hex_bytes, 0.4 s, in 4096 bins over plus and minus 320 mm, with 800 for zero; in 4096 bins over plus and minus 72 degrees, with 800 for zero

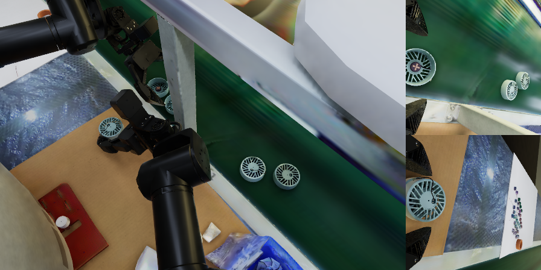R -248 672 427, -71 52 49, 56 -1 83, 76. L -77 662 525, 61 70 -37, -51 -1 -86, 92. Camera 708, 0 86 51, 100 0 0

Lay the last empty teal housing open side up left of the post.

802801807800805804AF5800800800800800800000
